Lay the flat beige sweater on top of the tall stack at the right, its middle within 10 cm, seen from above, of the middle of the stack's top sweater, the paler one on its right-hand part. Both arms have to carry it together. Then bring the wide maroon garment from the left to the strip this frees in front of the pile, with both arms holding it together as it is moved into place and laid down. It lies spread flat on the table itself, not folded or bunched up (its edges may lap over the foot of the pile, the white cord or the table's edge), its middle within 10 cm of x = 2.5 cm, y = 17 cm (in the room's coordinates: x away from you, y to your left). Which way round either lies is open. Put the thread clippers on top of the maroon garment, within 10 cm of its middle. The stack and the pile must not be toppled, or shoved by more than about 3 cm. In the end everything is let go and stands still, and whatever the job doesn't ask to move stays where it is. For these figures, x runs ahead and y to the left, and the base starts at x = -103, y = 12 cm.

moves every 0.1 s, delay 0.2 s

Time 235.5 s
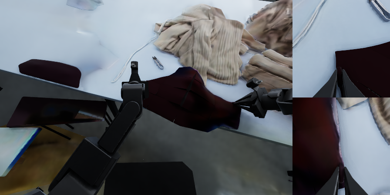C559 R595622316456582537564500577009e641551233 L489621337499576566600499502009e445605247

hold
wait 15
R500499501500499499527 L500500500500500500528
R500499501500499499527 L500500500500500500528
R498497502501500501521 L501499500500500499522
R496496502 L505498500
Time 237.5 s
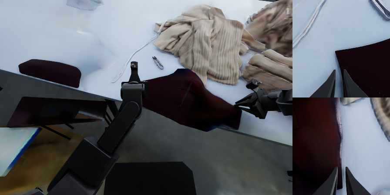C559 R596623315457583536564500577031e641551233 L488622337498576565600501501032e444605247

R496497501 L505498499
R497498501 L505498500
R498498501 L504498500
R498479501500500500509 L504479500500500499509
R498460501500500500509 L503460500500500499509
R492452509502500499510 L498448506505501499509
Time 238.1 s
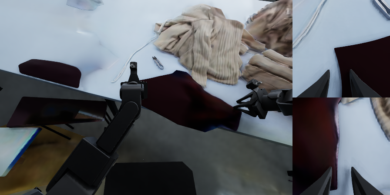C559 R595622315456583535565502576037e641550233 L488623335498579562600501501038e444605248

R487456518503502498506 L493448510508501498505
R473469523503502500500 L485468507506500499500
R467476527503503501500 L477483506505499501500
R461483527503503503500 L472488507505499501500
R470490516502500503500 L480490506504499501500
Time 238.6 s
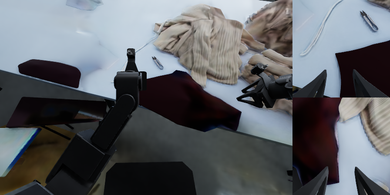C559 R588606322462585537570500572046e641549237 L485606337501575566600499500046e441603252

R473489517502501502500 L480489505504499501500
R474489522501504500500 L481488505504499500500
R462485527502503502500 L474487506505499500500e484498495
R472488518 L480490505504499501500
R475490519503501501500 L481491504504498501500
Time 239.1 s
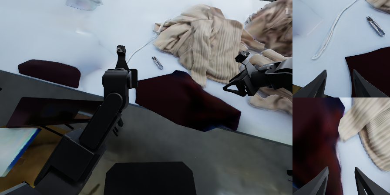C559 R575603330463585538574502568046e635559245 L477603339501571570600499500046e435602251

R475492523501504499500 L481491504504499501500
R462489527502503501500 L476490504504499500500
R474491518 L482492503503499501500
R477494517501502501500 L484493502503499501500
R476496522500504500500 L485493502
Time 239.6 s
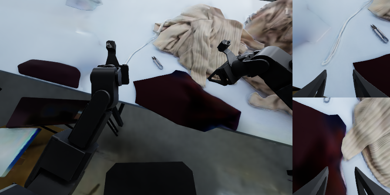C559 R564601338466585541577500564046e626568256 L471600341500568574600499500046e430601250

R463494529502503501500 L480492502503499501500
R476496519 L484493502503499501500
R478499518500502501500 L488495501
R477501522500504500500 L488495501
R466500528501503501500 L485494501502499501500
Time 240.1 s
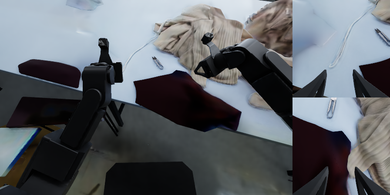C559 R555601346469585542580500560046e617572265 L467598342500566575600499500046e427600249

R476499518e483500523 L487494501
R480501519500503500500e484497522 L489494501
R478502523500504499500 L490495501502500500500
R469503527500504499500 L487493502
R474501518 L488495500
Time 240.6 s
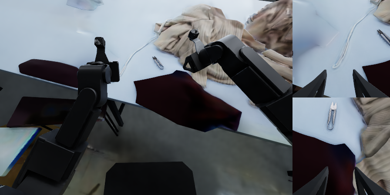C559 R543603355472586544584500555046e608574275 L464597343501565576600499500046e425600249

R478502518500502500500 L489495500502499501500
R478503523501504500500 L489494501
R469502526501504500500 L488495500502499501500
R475500518 L489495500
R482500516500502500500 L491496500
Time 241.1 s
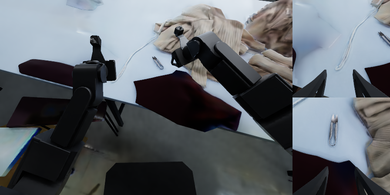C559 R529606364474586545586500550046e595575284 L460596344500563577600499501046e423599248

R487501516 L491497500
R484500516500502500500 L491496500502500501500
R485498513 L491496500
R489497511501501499500 L492497499
R492497510 L493498499
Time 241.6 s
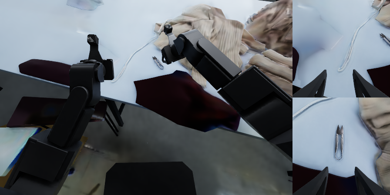C559 R523608369476586544588500548046e587575289 L459595344500562578600500500046e421598248

R491497509501501500500 L493497499
R490496509 L493497499
R490496509 L492497499
R491496509501501500500 L493497499
R494495507 L493497499
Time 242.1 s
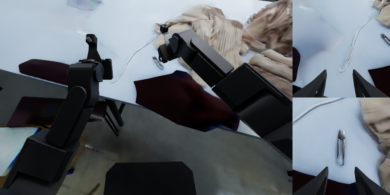C559 R520609372476586544589500547046e583574291 L458595344500562578600500500046e420598248

R495495505 L494497499
R496494504 L495497499
R497494504 L496498499
R496494504 L498499499
R496494504
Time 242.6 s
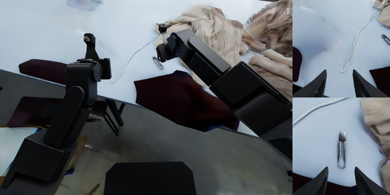C559 R519609372477587544589500546046e582573292 L457594344499562579600500501046e420598248

R496495503e499494505
R498498502e501495503
hold
R504501500
R503500500
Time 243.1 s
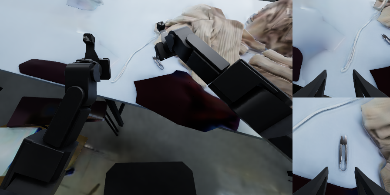C559 R518608373477586546589499546046e581572293 L457594344499562579600500501046e420598248

R502500500
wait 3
R498511508499501499500
R496522516497501498500
R496519512496501498500
R490518509495501498500
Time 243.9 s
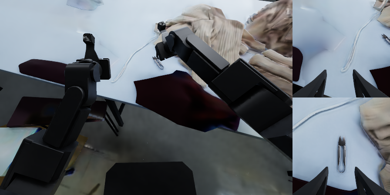C559 R519612377479587545590499544046e579571295 L457594344499562579600500501046e419598248

R490517510496500499500
R491517510496501499500
R494516505497501499500
R495516502
R494514501
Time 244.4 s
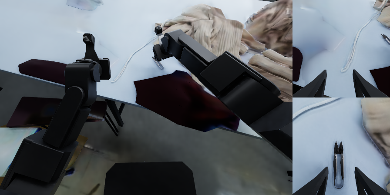C559 R517619382481589541590500543046e573569298 L456594344499562579600500501046e419598248

R493508500
R493506499499499499500
R493505500
R493506500
R493507499
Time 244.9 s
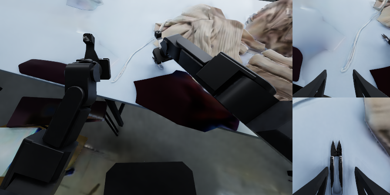C559 R517624382482590540590499543046e570569299 L456594344499562579600500501046e419598248

R493506499499499499500
R493504498499498499495
R493503498499498500495
R494503498499499500490
R495503498499500500490
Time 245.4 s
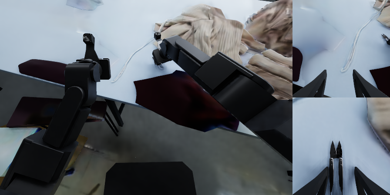C559 R517625382481590539590499544042e569568299 L456594344499562579600500501046e419598248

R496502498499500500490
R497503499499500499490
R498502499500500499490
R498502498500500500490
R499502498500500500490
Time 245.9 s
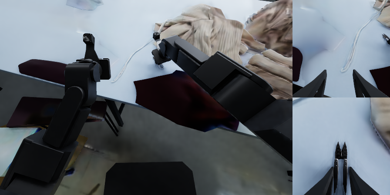C559 R516625382481590539590500544023e569568300 L456594344499562579600500501046e419598248

R499501498500499500490
R499501499500499500491
R499500499500500500495
R499500499500500500495
R499500500500499500495
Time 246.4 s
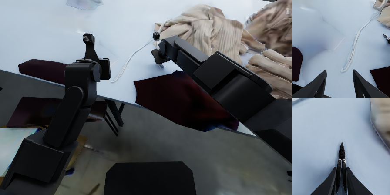C559 R516625382481590539590500544017e569568300 L456594344499562579600500501046e419598248

R500500500500500500505
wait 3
R502484494
R505468488
R506458486503498501500
R514461484
R516474476
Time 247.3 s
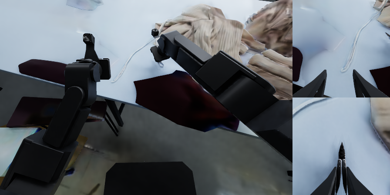C559 R515615378482591538589499545017e573569298 L456594344499562579600500501046e419598248

R517481471
R515491475
R517495475
R519496471
R522499465
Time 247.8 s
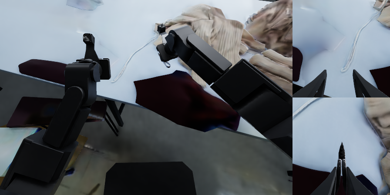C559 R520607366481590538589499545017e584573292 L456594344499562579600500501046e419598248

R516500478
R515498479e523498487
R518496474e528496485
R523500464
R513503474
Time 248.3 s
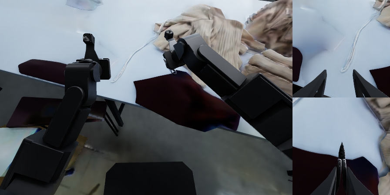C559 R528606354481590540590499544017e594576284 L457594344499562579600500501046e420598248

R510508475
R513509476e521498485
R517513475e523496484
R514516481
R507515487
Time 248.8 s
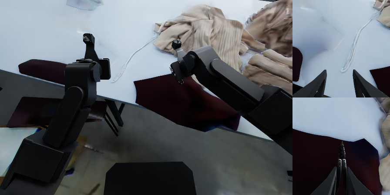C559 R533610342481590540590499545017e603577277 L457594344499562579600500501046e419598248

R507517488
R509515491
R509510494e508495497
R508509496e507494499
R507509498
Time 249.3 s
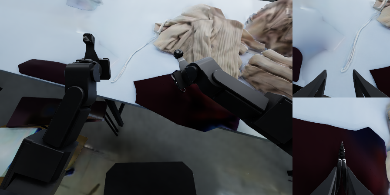C559 R534616338480590539589500545017e605577274 L457594344499562579600500501046e419598248

R507507501
R507508500
R507510500
R506508500
R506507498
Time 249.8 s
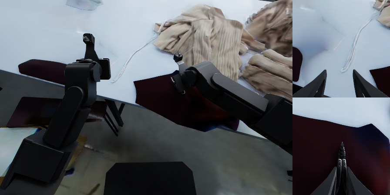C559 R534618339480589540589499545017e606577274 L457594344499562579600500501047e419598248

R505505497
R504505497
R504505497
R504505497
R504504498
R504502499
R504501500
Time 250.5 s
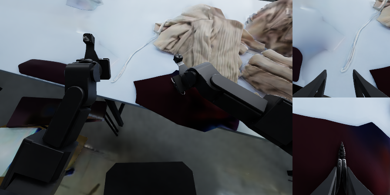C559 R535619338481590540589499545017e606577273 L457594344499562579600500501046e419598248

R503501500
hold
hold
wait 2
R500499500500500500523
R500499500500500500523
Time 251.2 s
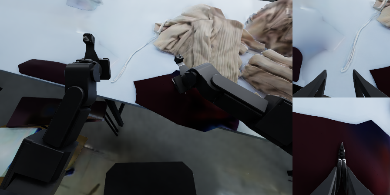C559 R535619338481590539590499544017e607577273 L457594344499562579600500501046e419598248

R500499500500500500515
hold
hold
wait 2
R500483500
R500467500
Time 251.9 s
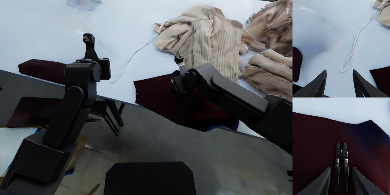C559 R535620338481590539590499544038e607576273 L457594344499562579600500501047e419598248

R507455504504501502506
R514448511510503504506
R531451510514506505500
R539457506515507505500e534480478
R545461503514508505500e535481472
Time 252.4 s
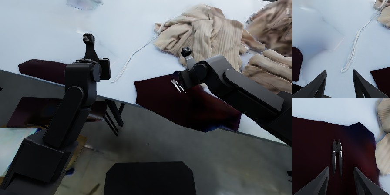C559 R545603338480585548592499539043e615571269 L457594344499562579600500501047e420598248

R544467497513508504500
R524480497508505503500
R506491498
R495497500
R494498500
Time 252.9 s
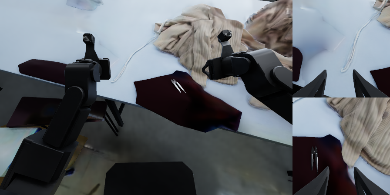C559 R560593339482577561596498530043e626565261 L457594344499562579600500501047e419598247

R494497500
R495498500
R495498500
R496499500
R496499500
R497499501
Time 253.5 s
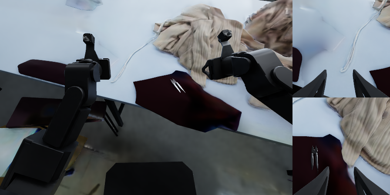C559 R559592339482577561595499530043e626565260 L457594344499562579600500501047e419598248

hold
hold
hold
hold
hold
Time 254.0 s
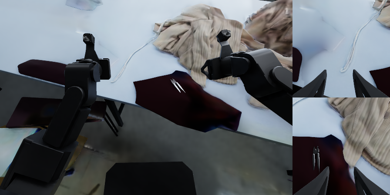C559 R558592339481577561595499530043e625566261 L457594344499562579600500501047e419598248

hold
hold
hold
hold
hold
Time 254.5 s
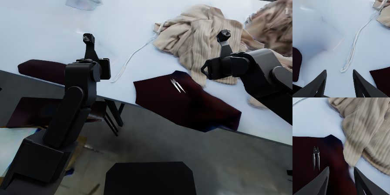C559 R558592339481577561595499530043e625566261 L457594344499562579600500501047e419598248

hold
hold
hold
hold
